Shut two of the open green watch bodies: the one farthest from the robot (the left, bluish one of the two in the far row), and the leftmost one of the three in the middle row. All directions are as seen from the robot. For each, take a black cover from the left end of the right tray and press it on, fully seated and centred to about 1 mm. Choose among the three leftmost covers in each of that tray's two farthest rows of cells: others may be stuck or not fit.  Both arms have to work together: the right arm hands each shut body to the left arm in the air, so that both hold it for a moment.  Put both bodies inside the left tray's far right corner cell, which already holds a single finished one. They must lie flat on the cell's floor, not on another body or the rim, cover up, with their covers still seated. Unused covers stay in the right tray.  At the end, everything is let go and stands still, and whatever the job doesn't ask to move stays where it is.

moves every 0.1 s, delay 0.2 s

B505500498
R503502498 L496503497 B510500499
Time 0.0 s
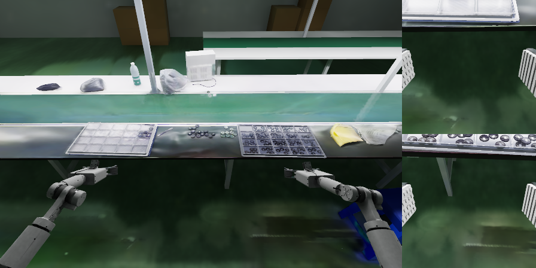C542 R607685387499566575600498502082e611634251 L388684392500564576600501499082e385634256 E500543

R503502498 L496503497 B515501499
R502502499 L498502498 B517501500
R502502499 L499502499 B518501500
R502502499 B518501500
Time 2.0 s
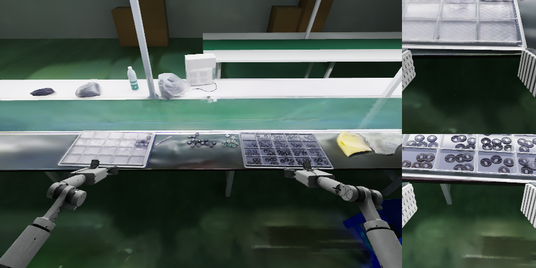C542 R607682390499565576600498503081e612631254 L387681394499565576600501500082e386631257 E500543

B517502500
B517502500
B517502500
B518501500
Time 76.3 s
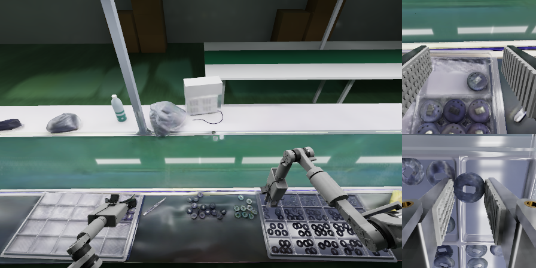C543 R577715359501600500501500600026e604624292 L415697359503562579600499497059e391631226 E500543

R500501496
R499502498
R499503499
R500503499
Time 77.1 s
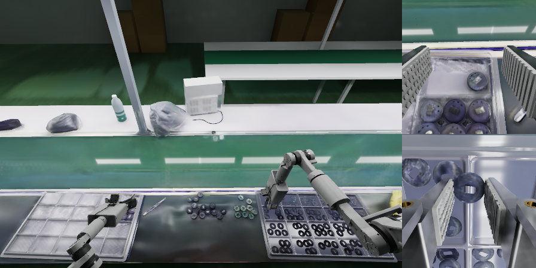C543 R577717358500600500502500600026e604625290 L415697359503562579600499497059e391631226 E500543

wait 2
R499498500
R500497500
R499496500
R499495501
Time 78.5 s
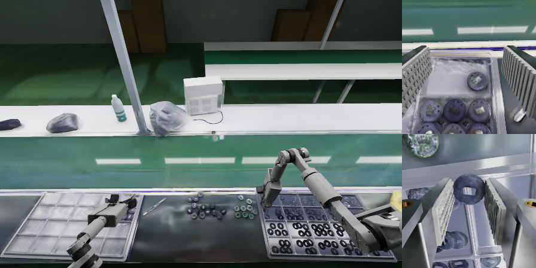C543 R572715359500600500517500599026e599624292 L415697359503562579600499497060e391631226 E500543

R489499505500507500500
R488500505500509500500e494495508
R489500504500507500500e498496507
R491500504500507500500
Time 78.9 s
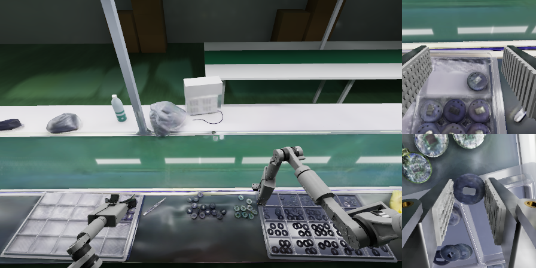C543 R566715362500600500533500594026e593623294 L416697359503562579600499497060e391631226 E500543

R488500505500510500500
R489500504500507500500
R489499504500506501500
R490500504500508500500
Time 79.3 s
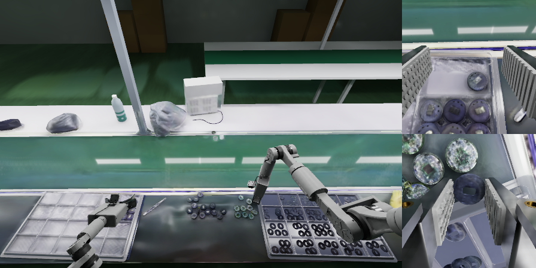C543 R562715363500600500543500590026e590621297 L415697359503562579600499497060e391631226 E500543

R490500504500508500500e498494508
R493499503500504500500e503496507
R496499503500503500500
R493500503500506500500
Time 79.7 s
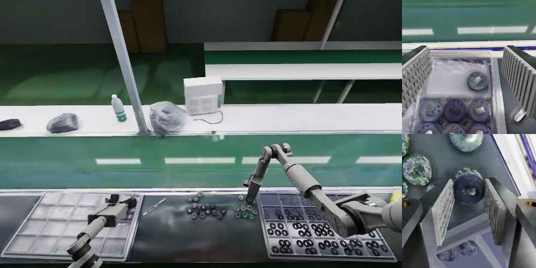C543 R558715364500600500552500585026e588619299 L416697359503562579600499497060e391631226 E500543

R493500503500505500500
R493500502500504500500
R495500503500504500500e502496506
R494500502500504500500e503496507
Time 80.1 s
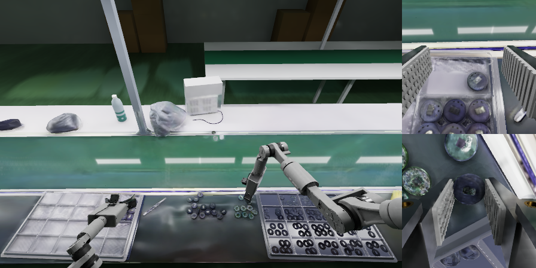C543 R556715366501600500559500581026e586618301 L416697359503562579600499497060e391631226 E500543

R497500503500504500500
R496499503500503500500
R496499502500503500500
R496500502501503500500
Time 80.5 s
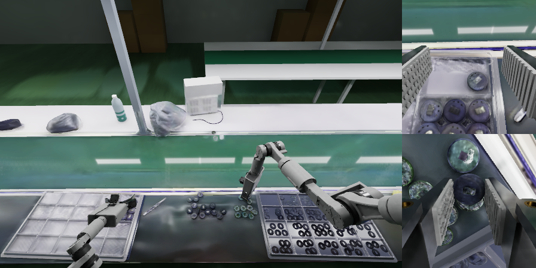C543 R554715367500600500563500578026e586616303 L416697359503562579600499497060e391631226 E500543

R496500501500503500500
R496500501500503500500e502495507
R496500502500503500500e504495507
R497500502500502500500
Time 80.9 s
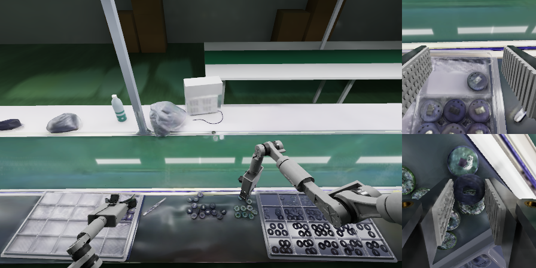C543 R551715367500600500567500574026e585615304 L416697359503562579600499497060e391631226 E500543

R497500503500503500500
R497500502500503500500
R496499502
R498500501
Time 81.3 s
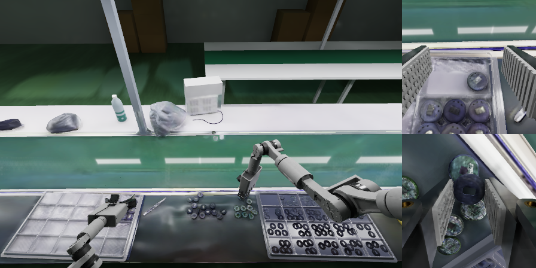C543 R551715368500600500570500571026e585614306 L416697359503562579600499497060e391631226 E500543

hold
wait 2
R498501500
R497502500
R497503500
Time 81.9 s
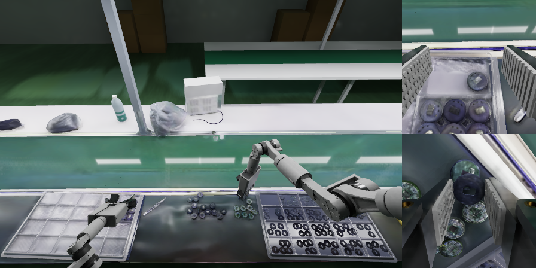C543 R550715368500600500570500571026e584613306 L416697359503562579600499497060e391631226 E500543

R497503501
R497503501
R498502500
hold
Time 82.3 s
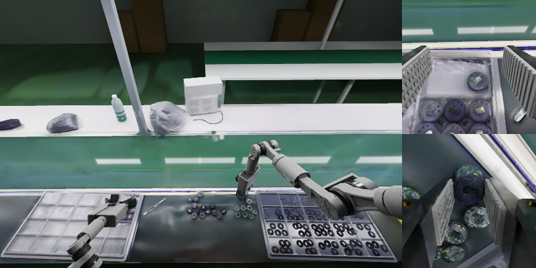C543 R549717369500600500571500571026e583613307 L416697359503562579600499497060e391631226 E500543

Re504497504
Re504497504
hold
hold
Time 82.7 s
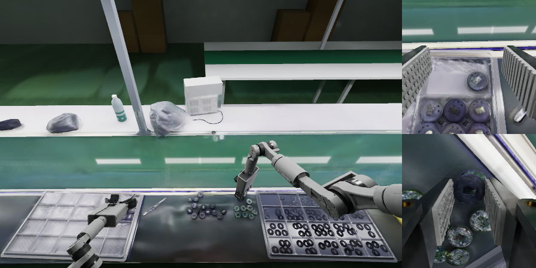C543 R548717368500600500570500571026e583612307 L416697359503562579600499497060e391631226 E500543

hold
hold
R499501500
R498502501
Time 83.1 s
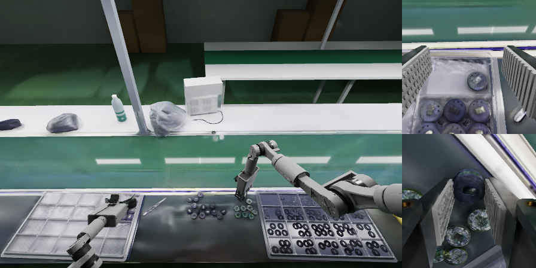C543 R548717368500600500570500571026e583612308 L416697359503562579600499497060e391631226 E500543

R498503501
R499503500
hold
hold
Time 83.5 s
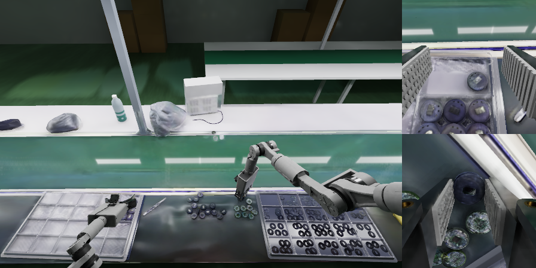C543 R548718369500600500571500571026e582611308 L416697359503562579600499497060e391631226 E500543

hold
hold
hold
R500501500
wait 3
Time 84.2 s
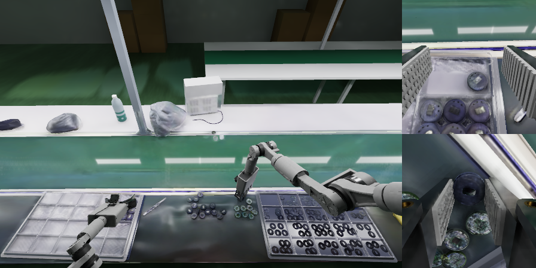C543 R548718369500600500571500571026e582611308 L416697359503562579600499497060e391631226 E500543

hold
hold
R500501500
R500502500
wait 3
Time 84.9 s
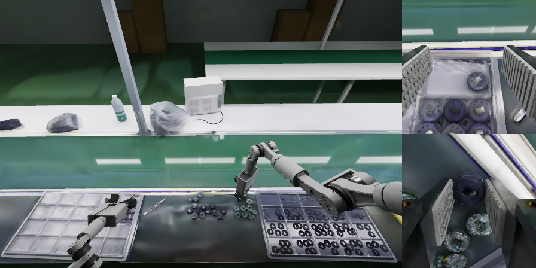C543 R548719369500600500571500571026e582611308 L416697359503562579600499497060e391631226 E500543

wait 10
R500501500
R499502500
hold
hold
hold
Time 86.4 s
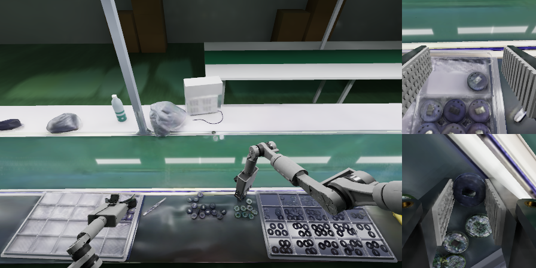C543 R548719369500600500571500571026e582611309 L416697359503562579600499497060e391631226 E500543

hold
R500500500500501500507
R500500500500501500507
R500500500500500500506
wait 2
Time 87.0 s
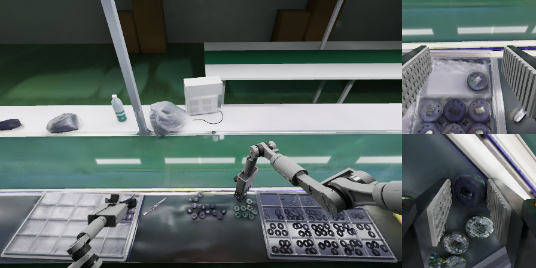C543 R548719369500600501571500571031e582611309 L416697359503562579600499497060e391631226 E500543

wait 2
R500495500
R500490500
R500494501
hold
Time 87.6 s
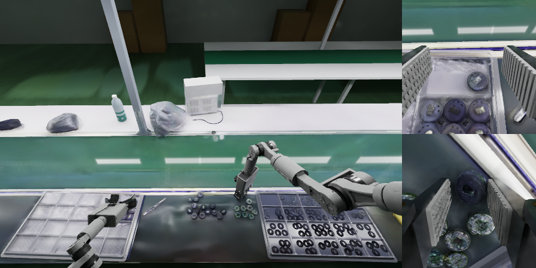C543 R548717369500600500571500571031e582611308 L416697359503562579600499497060e391631226 E500543

hold
hold
R500494501
R499489502
R499493502
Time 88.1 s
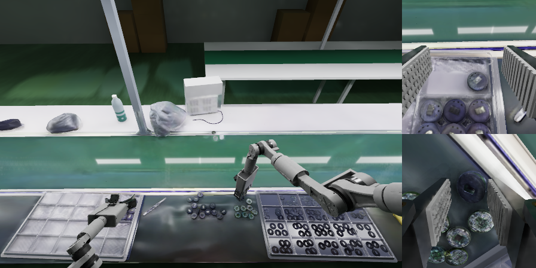C543 R548715369500600500571500571031e583611308 L416697359503562579600499497060e391631226 E500543

hold
hold
hold
R500500500500500500476
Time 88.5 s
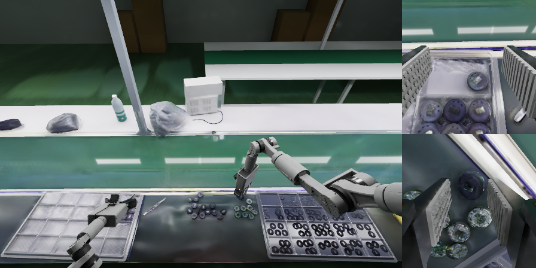C543 R547714369500600500571500571031e583612308 L416697359503562579600499497060e391631226 E500543

R500500500500500500476
R500500500500500500485
R500500500500500500505
R500500500500500500507
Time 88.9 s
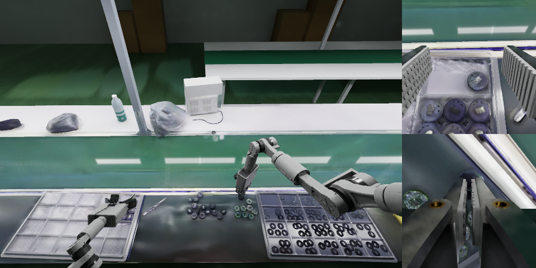C543 R547714369500600500571500571002e583612308 L416697359503562579600499497060e391631226 E500543

hold
hold
hold
hold
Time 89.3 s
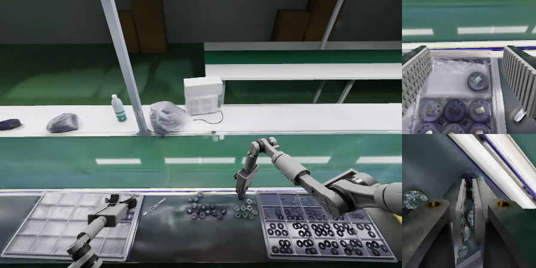C543 R547714369500600500571500571005e583612308 L416697359503562579600499497060e391631226 E500543

R499501500
R499502500
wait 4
R500502500
R500504500
R500503500
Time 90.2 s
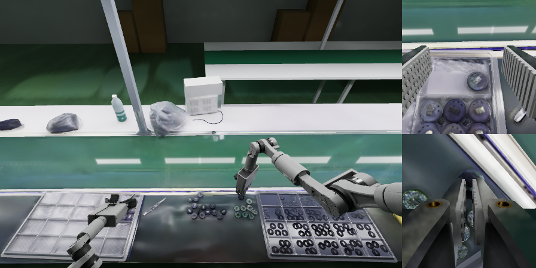C543 R548714369500600500571500570005e583612308 L416697360503562579600499497060e391631226 E500543

R500502501
R501503501
R500503501
R500503500
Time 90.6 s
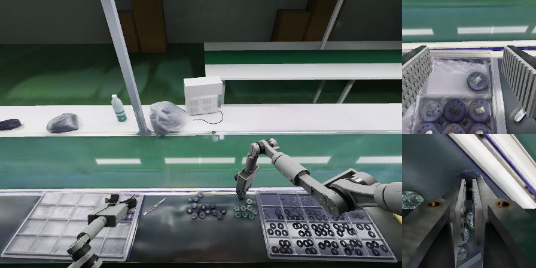C543 R548716369500600500571500570005e583611308 L416697359503562579600499497060e391631226 E500543

R500502500e503497504
Re503497504
hold
hold
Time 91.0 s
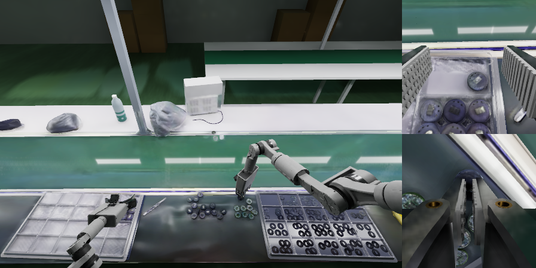C543 R547716369500600500571500571005e583611309 L416697360503562579600499497060e391631226 E500543

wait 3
R500501500
hold
R500501500
R499502500
